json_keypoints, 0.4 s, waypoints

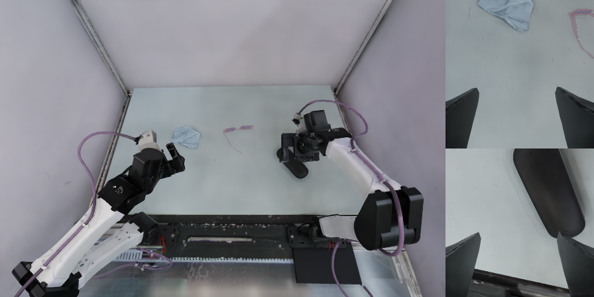R 271 -235 113, 38 21 -90, 11 -98 -18, 85. L 221 218 186, 84 -6 -54, 13 -95 30, 85. Camera -122 12 854, 51 3 -86, 1 -100 -3
{"right": {"points": [225.5, -259.9, 221.3, 265.7, -184.0, 122.5, 277.0, -286.3, 103.9]}, "left": {"points": [120.7, 225.3, 251.7, 227.7, 168.7, 202.0, 214.5, 267.7, 170.9]}}

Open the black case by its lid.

{"right": {"points": [288.3, -267.8, 193.6, 259.6, -222.5, 74.2, 316.0, -310.5, 73.0]}}
